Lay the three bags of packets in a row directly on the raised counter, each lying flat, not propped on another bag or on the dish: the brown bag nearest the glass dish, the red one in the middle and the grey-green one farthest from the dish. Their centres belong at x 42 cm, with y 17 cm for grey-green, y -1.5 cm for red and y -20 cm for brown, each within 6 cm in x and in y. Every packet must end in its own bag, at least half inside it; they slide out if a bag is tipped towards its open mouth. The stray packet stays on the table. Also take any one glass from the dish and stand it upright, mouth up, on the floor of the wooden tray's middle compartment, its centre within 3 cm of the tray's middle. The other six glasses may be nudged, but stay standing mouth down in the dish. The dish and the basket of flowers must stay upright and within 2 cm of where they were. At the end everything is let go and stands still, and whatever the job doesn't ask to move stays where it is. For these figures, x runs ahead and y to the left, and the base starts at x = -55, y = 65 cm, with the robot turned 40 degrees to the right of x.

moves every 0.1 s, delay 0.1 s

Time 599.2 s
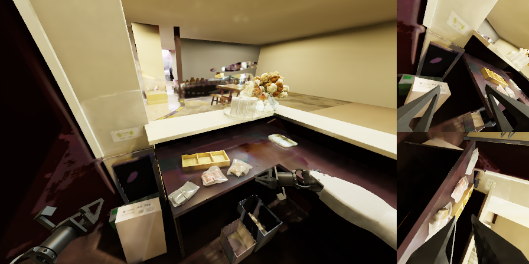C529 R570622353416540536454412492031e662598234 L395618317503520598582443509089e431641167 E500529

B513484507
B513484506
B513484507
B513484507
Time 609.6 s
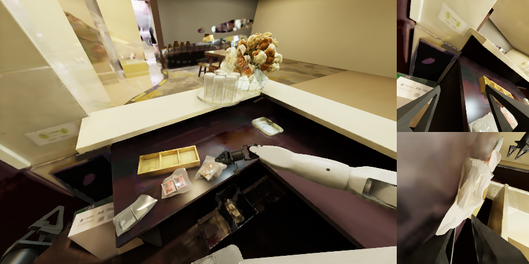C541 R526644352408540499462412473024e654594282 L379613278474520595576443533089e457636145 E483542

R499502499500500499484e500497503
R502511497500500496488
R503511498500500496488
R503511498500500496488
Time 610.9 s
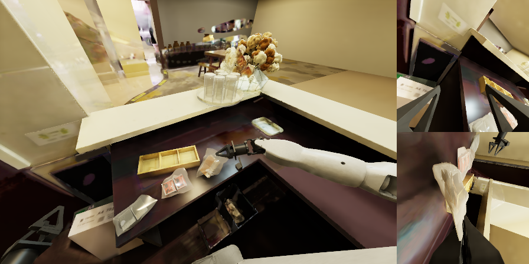C541 R524623349404527498474405481001e659586282 L379613278474520595576443533089e457636145 E483542

R497444501498509512500
R499451499499509507500
R500460500500508504500
R499475499501504503500
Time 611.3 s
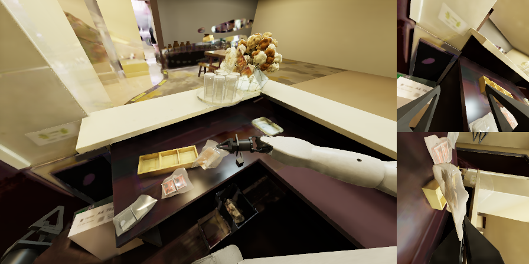C541 R524607349402517509482403487001e663580280 L379613278474520595576443533089e457636145 E483542

R498484499501500504500
R498488500500499504500
R497489500500500504500
R497488500500500504500
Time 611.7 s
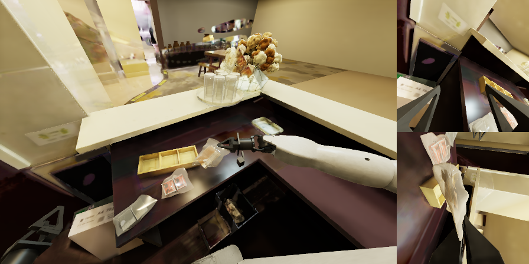C541 R524605349402518511481403486001e664578279 L379613278474520595576443533089e457636145 E483542

R497489500500500504500
R498491501
R499493501
R499496501
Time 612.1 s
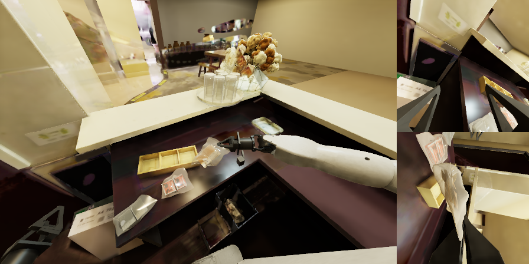C541 R524604349402515511483402487001e664578279 L379613278474520595576443533089e457636145 E483542

hold
hold
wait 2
R498493502500504501500
R496487505500508502500
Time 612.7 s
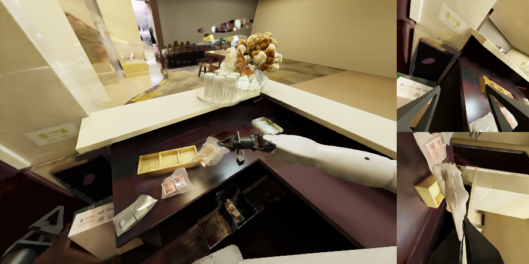C541 R524602349402514513484402487001e664578279 L379613278474520595576443533089e457636145 E483542

R492479505500513503500
R491476506499517503500
R491474506499518504500
R490474505500518504500
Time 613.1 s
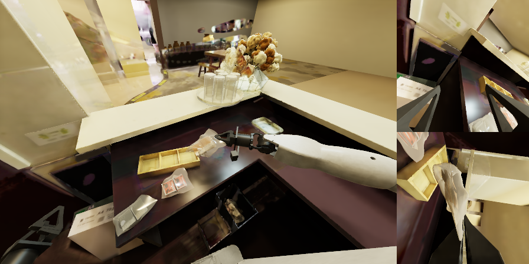C541 R520593354406509533487401490001e664578279 L379613278474520595576443533089e457636145 E483542

R490475506500518504500
R488473505500518505500
R486473504499518505500
R486471505500517505500
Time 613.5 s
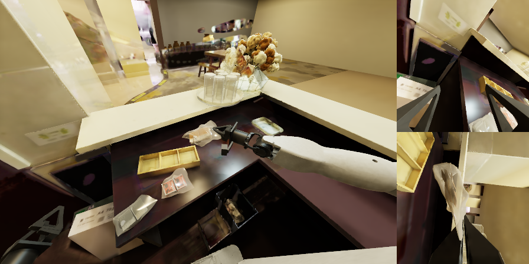C541 R518584358419506558489401494001e661582281 L379613278474520595576443533089e457636145 E483542

R486468505501517505500
R487467506501518505500
R481473512501517506500
R476478519501516506500e446538530
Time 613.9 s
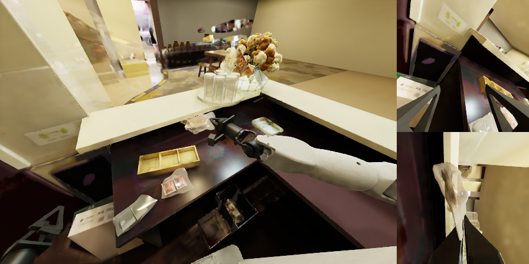C541 R514572362437501578494400496001e650592289 L379613278474520595576443533089e457636145 E483542

R473491525500514505500e443539527
R473499532499513504500e441537524
R471501535500513504500e439534522
R477502525500509503500e452528513
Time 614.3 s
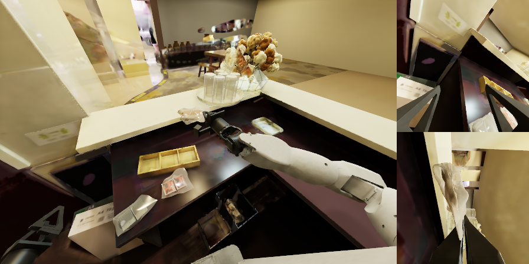C541 R507570370451498587498400497001e633604297 L379613278474520595576443533089e457636145 E483542

R476502526500509503500e451526511
R475506527499509503500
R476504529500510503500
R484499519501507502500e460519502
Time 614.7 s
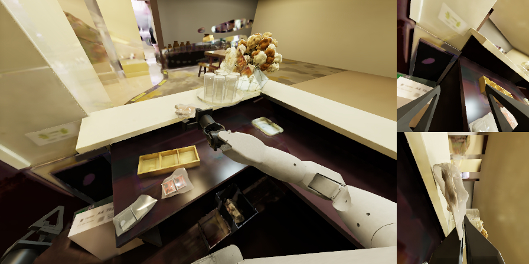C541 R498572381464497593501400497001e615613301 L379613278474520595576443533089e457636145 E483542

R483499520500507502500e455522498
R481505524500508503500
R472515526498509502500
R481505517499506501500e457515496
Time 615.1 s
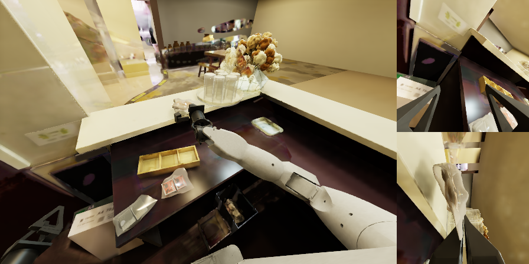C541 R492573391476496597503400496001e598619302 L379613278474520595576443533089e457636145 E483542

R487501516500504502500e461518489
R490506516501503502500
R488521516498503500500
R491519511498502499500e473516484
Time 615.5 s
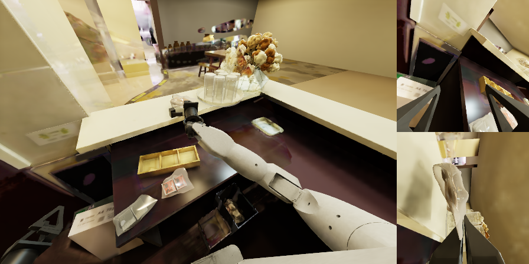C541 R487573398483494598506400495001e584623301 L379613278474520595576443533089e457636145 E483542

R496511508e473519479
R496513504
R492518501
R497513504e482513482
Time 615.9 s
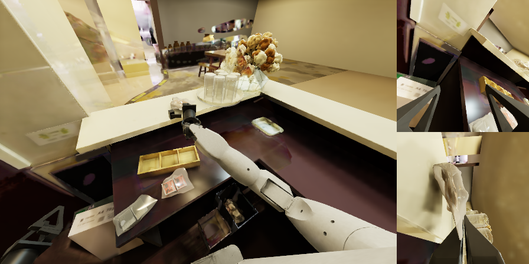C541 R485578401484495599506400496001e576628295 L379613278474520595576443533089e457636145 E483542

R500508505e477515479
R497510501
R490516495
R496513498e486510483
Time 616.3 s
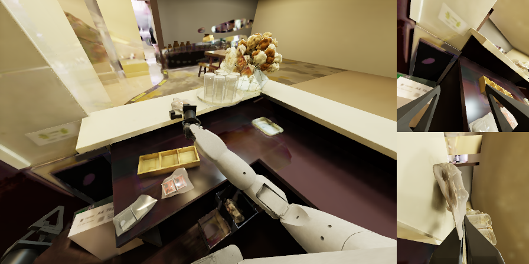C541 R485579403484494599506400495001e570632290 L379613278474520595576443533089e457636145 E483542

R500510501e483510482
R498510499498500500520
R494508496498499500520
R497506498499499499514
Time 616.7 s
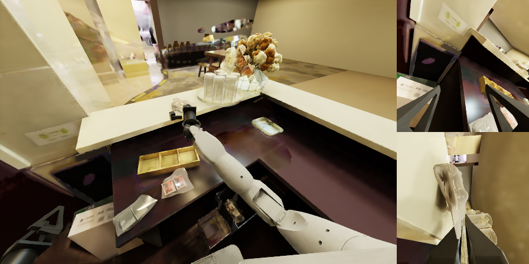C541 R486580404485493599506400494012e566634286 L379613278474520595576443533089e457636145 E483542

R498505499
R500503500
hold
hold
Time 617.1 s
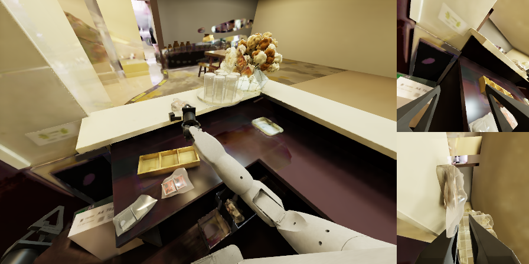C541 R485581403484494599506400495020e566634286 L379613278474520595576443533089e457636145 E483542

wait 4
R503502495
R507504490
R513508481e504514477
R518509475e506517470
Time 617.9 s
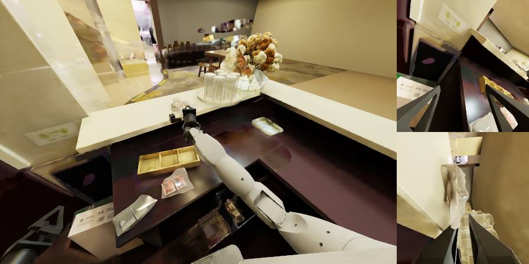C541 R486582401484494598505400495020e567636283 L379613278474520595576443533089e457636145 E483542

R520510470
R518507467
R518501469
R516505472500494498500e520511473
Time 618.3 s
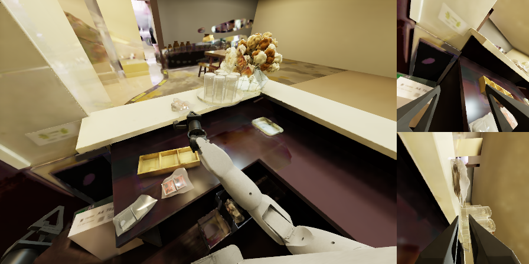C541 R493585389483495598506400496020e573641273 L379613278474520595576443533089e457636145 E483542

R511510474499488496500e528509475
R507517475498484494500
R504518478498483493500
R503516480499482493500
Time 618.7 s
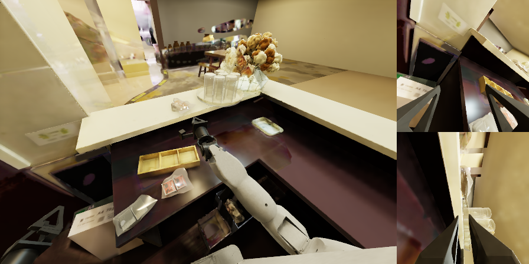C541 R496590379465499594500400499020e584644265 L379613278474520595576443533089e457636145 E483542

R504514480499483493500
R503515480499483492500
R503515480499482493500
R503515480499482493505
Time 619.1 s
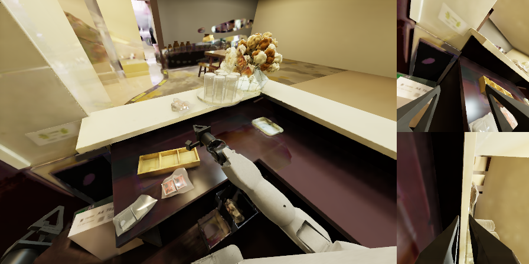C541 R495596371442505582491400500020e600642263 L379613278474520595576443533089e457636145 E483542

R504515480499482493505
R503515480499482493500
R503514481499483493500
R503514481499482493500
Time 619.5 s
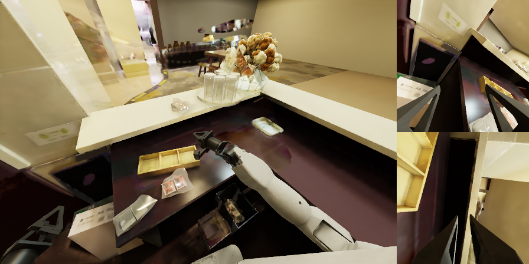C541 R496602363424513563482402499024e614638264 L379613278474520595576443533089e457636145 E483542

R503514480499482493500
R504515482500483493500
R503515482499482493500
R503515483499482493505
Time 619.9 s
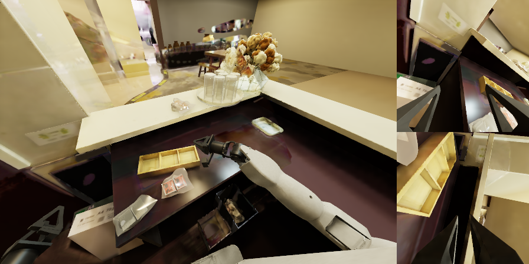C541 R496608353411521541475403494024e624632266 L379613278474520595576443533089e457636145 E483542

R502513483499483493505
R502513483499483493500
R502513483499482493500
R503513484499482493500
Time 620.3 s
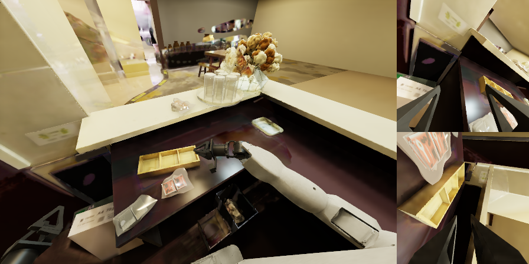C541 R496614345406530516468406489028e630626271 L379613278474520595576443533089e457636145 E483542

R503512485500482493500e512478523
R501515485500485494500e511479521
R502517487500487495500
R500519492500493498500
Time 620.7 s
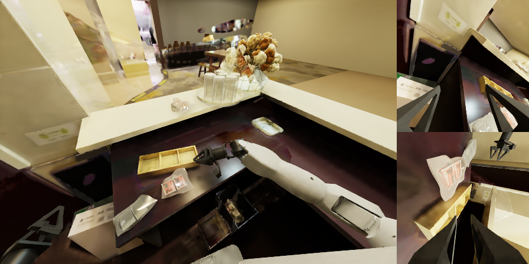C541 R496622336408539492463409481028e633620278 L379613278474520595576443533089e457636145 E483542

R497522494e505494502
R495523490e507493502
R498518493
R502507504
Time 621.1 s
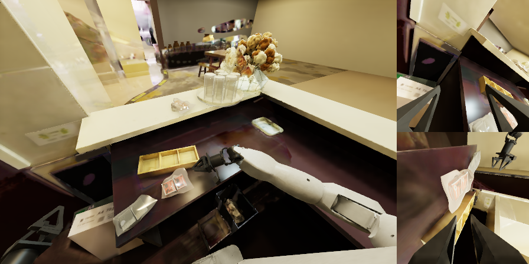C541 R494632330409540486463409480028e635618279 L379613278474520595576443533089e457636145 E483542

R500505502e506491505
R499508498e507489507
R501509499
R501503504
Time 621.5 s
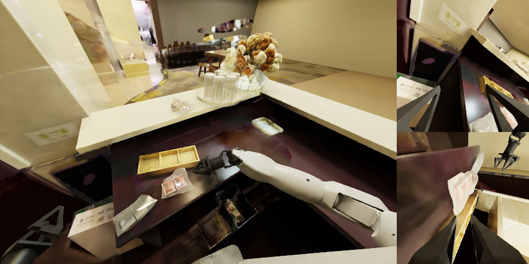C541 R494635329409540486463409481028e636616280 L379613278474520595576443533089e457636145 E483542

R500503502
R499505499e504492506
R499504500e505490508
R501502502
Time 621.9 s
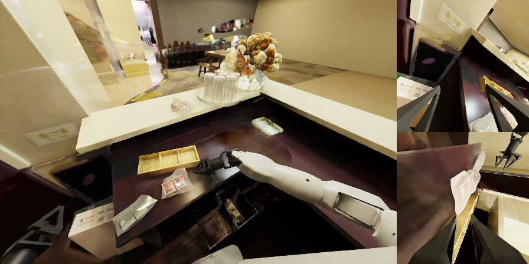C541 R494638329409539487463409481028e637615280 L379613278474520595576443533089e457636145 E483542

R502496507
R501496505
R501499502
R500499502
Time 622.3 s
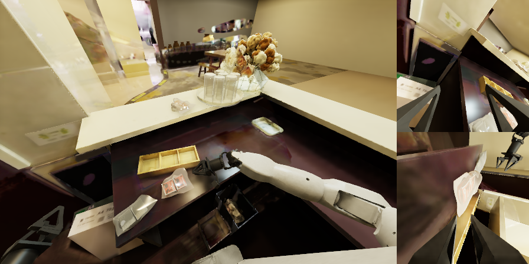C541 R494638330409540487463409480028e638614281 L379613278474520595576443533089e457636145 E483542

R500499502
R500499502
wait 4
R498504499
R495508498
R490511495500500500500
R486514492e492504503
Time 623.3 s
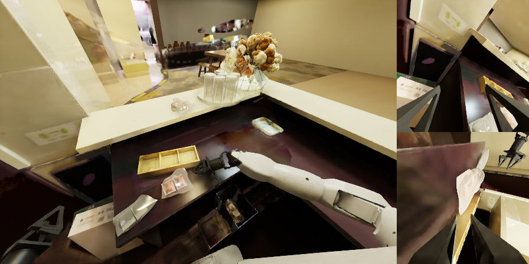C541 R494639331409541489462410479028e637614282 L379613278474520595576443533089e457636145 E483542

R482510489e491504505
R483506491
R482498494
R480499491
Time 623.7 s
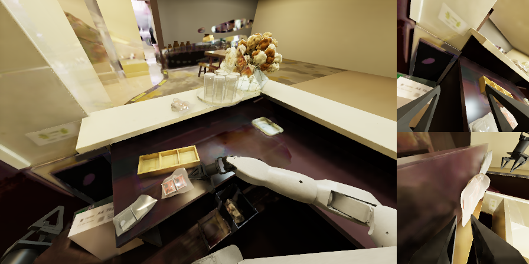C541 R488644327409541488462410480028e634616282 L379613278474520595576443533089e457636145 E483542

R483500491
R485500491
R491499495500500500472
R496498497501500500472e499498504
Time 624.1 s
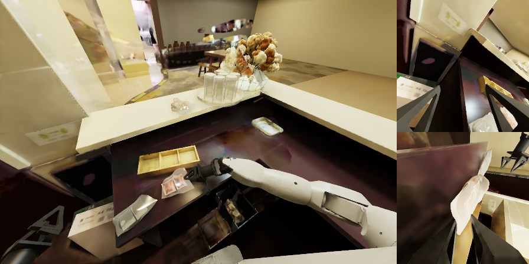C541 R483643325409539488464409480022e630619283 L379613278474520595576443533089e457636145 E483542

R500503498501500498485e501497503
R503511498501500496488
R504513499501500496489
R504513498501500496489
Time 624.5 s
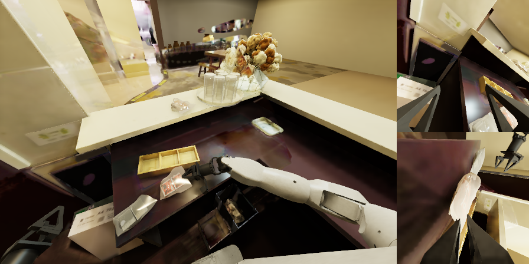C541 R481639324407536488467408480012e629619284 L379613278474520595576443533089e457636145 E483542

R502501498501500496490
R501491497500500496490
R499474497500500498490
R497459497499500502490
R498451499497501508492
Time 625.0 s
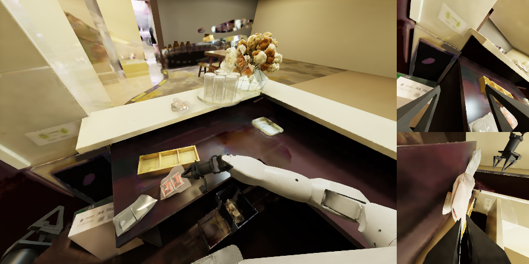C541 R480633323408537488466408482007e630618285 L379613278474520595576443533089e457636145 E483542

R499447500495502513500
R500446499494505513500
R499442497495508512500
R498449494498508508500
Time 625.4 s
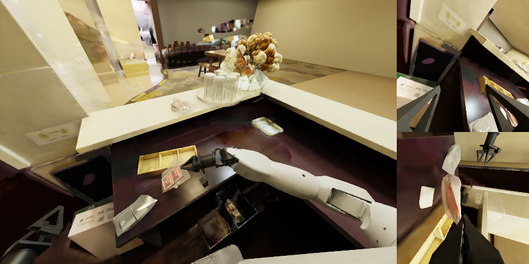C541 R480614325404525492476404489001e632616286 L379613278474520595576443533089e457636145 E483542

R498460495499508504500
R499478496499504502500
R499488496
R499494497
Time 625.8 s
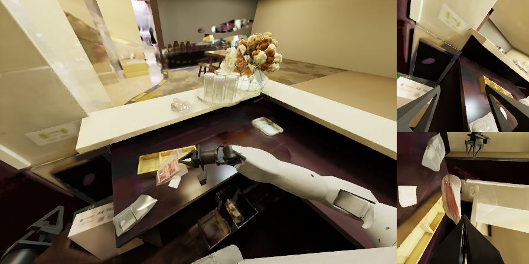C541 R480603324402521501478403492001e633615286 L379613278474520595576443533089e457636145 E483542

R499494498
R499494498
R499496499
R499497500
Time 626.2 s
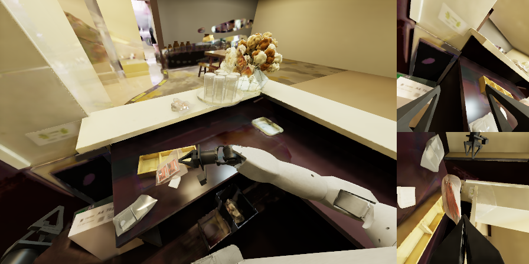C541 R480602323402520501480402493001e633615286 L379613278474520595576443533089e457636145 E483542

R500498500
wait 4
R497493502501504501500
R495486504501509502500
R491476506501514504500
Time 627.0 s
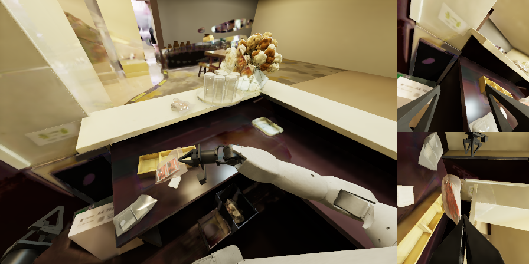C541 R480600325402520505480402493001e632615286 L379613278474520595576443533089e457636145 E483542

R487470504501516506500
R486468503501518507500
R486468504501518506500
R486468504501517506500
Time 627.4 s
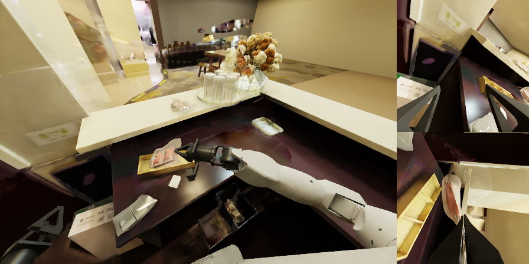C541 R476590329405513530485401495001e626620285 L379613278474520595576443533089e457636145 E483542

R486467505502518506500
R485464505502518507500
R485463503502517507500
R485463504502517507500
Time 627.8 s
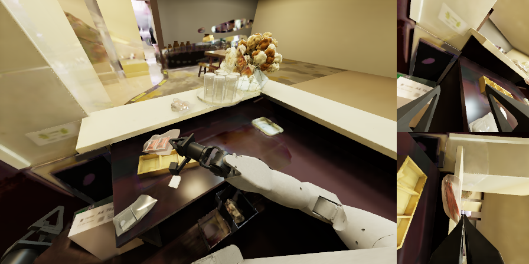C541 R472578333417506555491400496001e612626287 L379613278474520595576443533089e457636145 E483542

R485463505502518507500
R481473514502516507500
R476483523502514506500
R482495521500510503500e458511495
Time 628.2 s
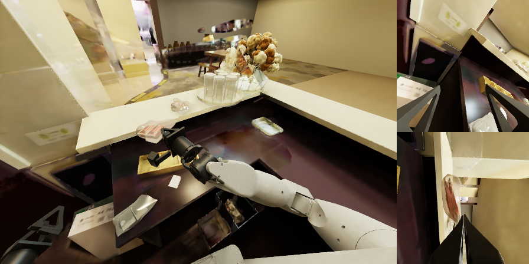C541 R466567337432497573499400494001e593629291 L379613278474520595576443533089e457636145 E483542

R482499521500509503500e459513488
R479503522500509504500
R475509527499509503500
R483506519500506501500e466510485
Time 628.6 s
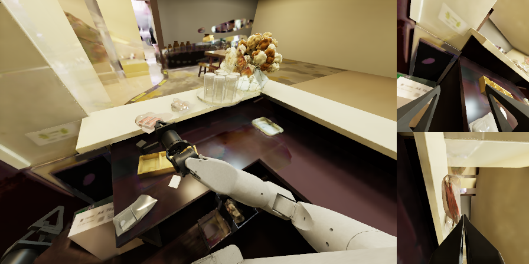C541 R459567347443494582502400494001e578633289 L379613278474520595576443533089e457636145 E483542

R484499519501507502500e461511481
R481502522500509504500
R472511525499509503500
R482505517500506502500e464504483
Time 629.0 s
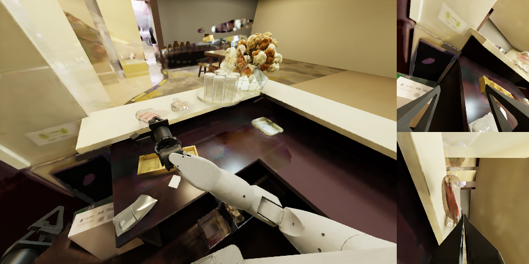C541 R453569357453492588504400493001e564635284 L379613278474520595576443533089e457636145 E483542

R485500518501506502500e461504480
R482501522500508504500
R473512525499509503500
R482506516499505501500
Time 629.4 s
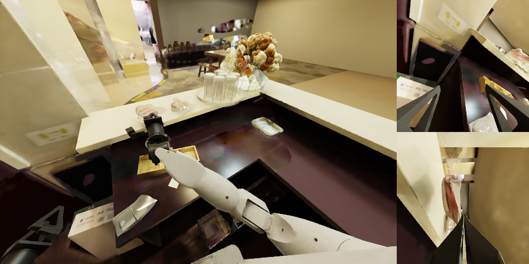C541 R446571366464489593506401491001e551635279 L379613278474520595576443533089e457636145 E483542

R489504512501503501500e479498490
R493507513e483500488
R492515515499502501500
R490516505
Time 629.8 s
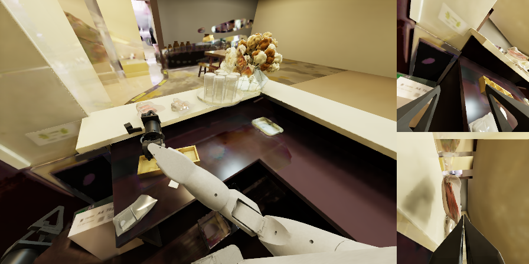C541 R443572374470487594508401489001e542634277 L379613278474520595576443533089e457636145 E483542

R495510504
R496508503
R496508503
R497509503
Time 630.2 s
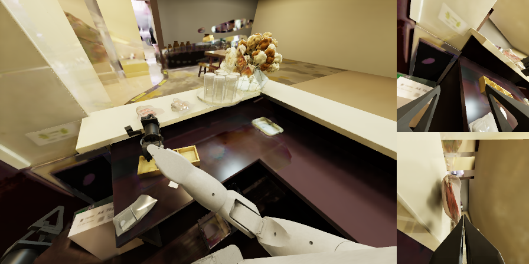C541 R441577375469488594508401490001e541634276 L379613278474520595576443533089e457636145 E483542

R498508503
R498509503
R498511501
R498512500
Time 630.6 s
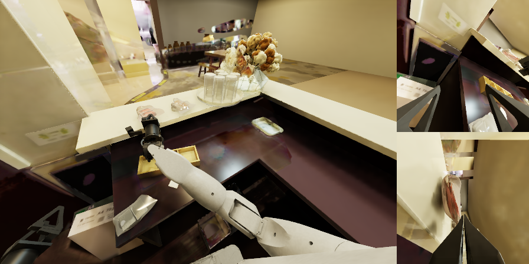C541 R440578376469486594508401488001e541634276 L379613278474520595576443533089e457636145 E483542

R498511500
R498510500498500499520
R498510500498500499520
R498508500498500499515
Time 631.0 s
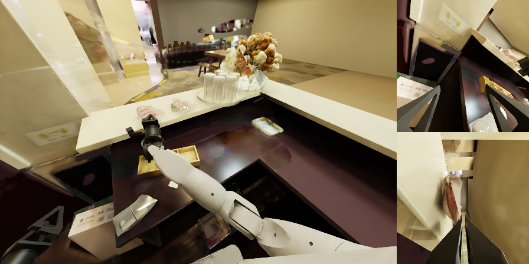C541 R440580377469486594508401488012e541634275 L379613278474520595576443533089e457636145 E483542

R498504499
R499501499
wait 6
R503502494
R506504489
